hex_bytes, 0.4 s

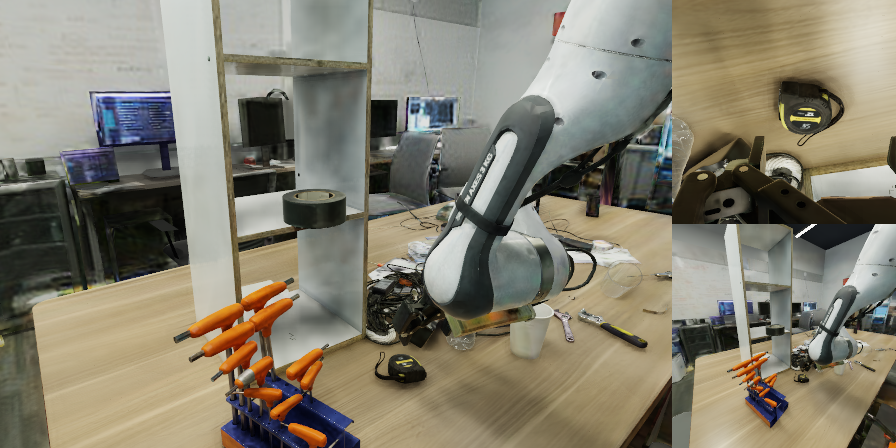R 161 415 654, -17 92 36, -92 -2 -38, 88. Camera 543, 0 29 96, 100 0 0

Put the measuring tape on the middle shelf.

7DE8049318666EB85600E
